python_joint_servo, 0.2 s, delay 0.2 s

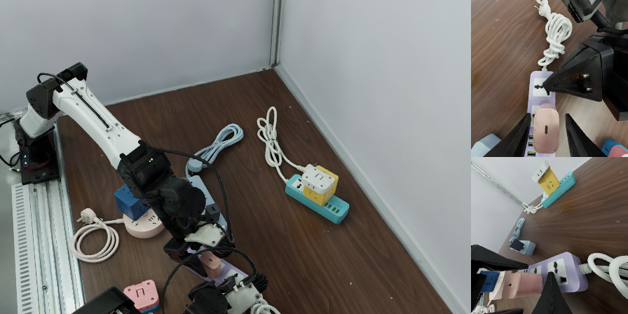R joints 30 107 28 57 -19 38, 336 -148 48, 60 71 -37, 37 -66 -66, 0. L joints -59 132 106 -26 -3 -2, 309 -103 63, 35 -49 -80, -82 -57 -1, 51. Camera 185 -572 896, 24 64 -73, 94 -35 0
right.servo_j([0.517, 1.867, 0.484, 0.987, -0.333, 0.666])
right.gripper.move(0.000)
left.servo_j([-1.034, 2.311, 1.844, -0.458, -0.052, -0.042])
left.gripper.move(0.051)

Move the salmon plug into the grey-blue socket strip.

left.servo_j([-1.033, 2.316, 1.847, -0.457, -0.043, -0.047])
left.gripper.move(0.052)
